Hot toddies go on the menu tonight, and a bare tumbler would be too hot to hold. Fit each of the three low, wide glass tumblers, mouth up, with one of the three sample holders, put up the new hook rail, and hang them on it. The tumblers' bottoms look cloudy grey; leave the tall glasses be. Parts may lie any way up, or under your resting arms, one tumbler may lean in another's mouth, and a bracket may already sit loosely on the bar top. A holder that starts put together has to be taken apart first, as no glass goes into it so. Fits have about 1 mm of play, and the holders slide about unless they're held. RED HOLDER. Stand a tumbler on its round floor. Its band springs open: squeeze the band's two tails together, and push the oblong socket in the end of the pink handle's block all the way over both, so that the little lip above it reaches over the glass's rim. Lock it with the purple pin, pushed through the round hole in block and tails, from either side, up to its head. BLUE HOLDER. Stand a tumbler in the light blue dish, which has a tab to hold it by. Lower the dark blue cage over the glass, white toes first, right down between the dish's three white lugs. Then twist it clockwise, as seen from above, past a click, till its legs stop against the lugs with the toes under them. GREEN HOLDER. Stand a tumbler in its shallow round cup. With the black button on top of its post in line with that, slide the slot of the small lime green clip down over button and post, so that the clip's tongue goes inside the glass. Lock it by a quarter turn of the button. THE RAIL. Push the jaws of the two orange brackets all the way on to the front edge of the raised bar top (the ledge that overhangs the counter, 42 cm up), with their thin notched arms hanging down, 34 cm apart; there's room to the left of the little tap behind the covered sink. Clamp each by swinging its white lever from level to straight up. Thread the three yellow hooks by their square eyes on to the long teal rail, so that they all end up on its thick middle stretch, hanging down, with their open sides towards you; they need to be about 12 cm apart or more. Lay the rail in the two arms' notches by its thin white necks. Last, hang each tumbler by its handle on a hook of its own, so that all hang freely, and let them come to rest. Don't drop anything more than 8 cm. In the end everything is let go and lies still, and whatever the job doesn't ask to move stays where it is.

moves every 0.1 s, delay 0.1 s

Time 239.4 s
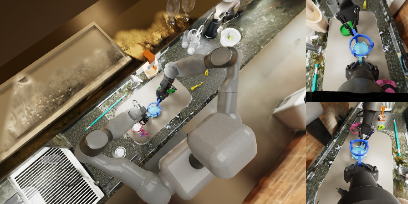C573 R513812341476586456413501549012e591677358 L493818319527594520561500421014e438681257

hold
R499494500
R499488500
R498483500
R497481499
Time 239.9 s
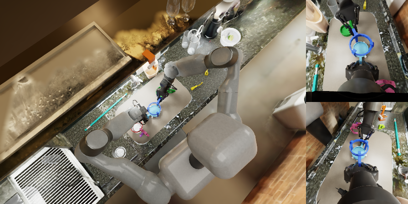C573 R513809342477587456413501549012e591676357 L493817319527594521561500421014e438681257

R498481499
R500482500
R501481500499501501490
R501483500
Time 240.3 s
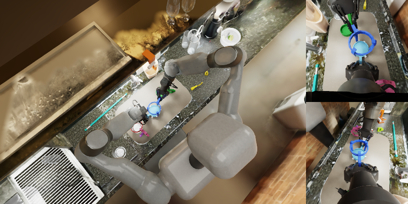C573 R514804342476587456413501549012e594673356 L493817320527594521561500421014e438681257

R505487501499502501490 L499501498
R511490503500503501490 L498502497
R515492504500503500490 L497502497
R516493505500503500490 L495504495
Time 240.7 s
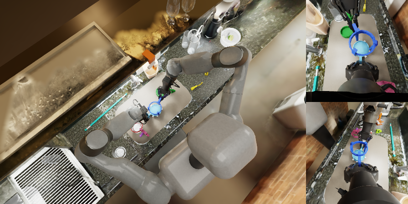C573 R516800341473586456414500552012e599671355 L495816321529593522560501420014e438681257

R517494507 L493506493
R519495508501503499490 L491507492497499502490
R500500500500500500490 L488509490497499503490
R500500500500500500490 L488508491497499503490
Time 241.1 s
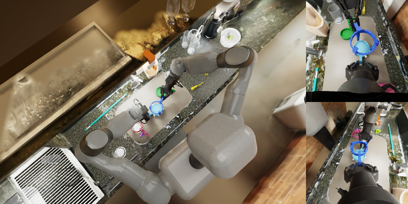C573 R519799342472586457416500554012e603671354 L496816321530593522560500420015e438681257

R495501499 L489507493498499503490
R497500500 L491505495
L492504495
L493504495
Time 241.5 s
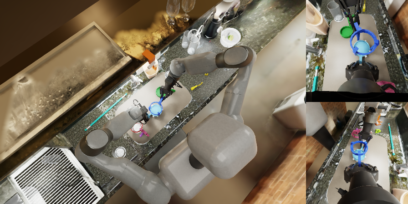C573 R518800341472586457416500554012e602671354 L495817320528593522560500420015e438681257

R500498501 L494503496
R500498501 L494503496
R497501502 L494503496
R495503502499499500490 L494503496
R495503502 L495503497
R496504502499499500490 L496502498
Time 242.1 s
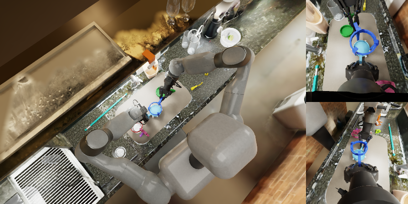C573 R516801342472585456415500553012e600672355 L494817319527594521560500420014e438681257

R496504501 L497501498
R495504501499499501490
R497503501
R499503502499500500490
